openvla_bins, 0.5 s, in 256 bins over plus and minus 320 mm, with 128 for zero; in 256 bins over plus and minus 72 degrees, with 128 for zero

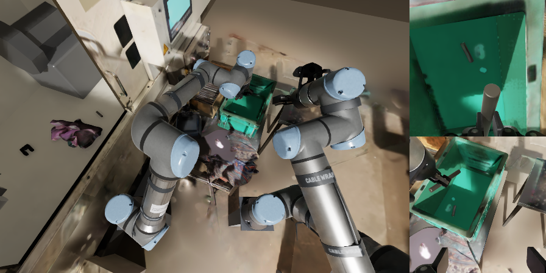R 329 -133 730, 1 -3 100, 100 3 -1, 87. L 200 -237 1028, 11 24 97, -83 -51 22, 15. Camera 1017, 0 -46 -89

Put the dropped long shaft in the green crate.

128 128 128 128 128 128 255 142 136 166 133 124 109 0
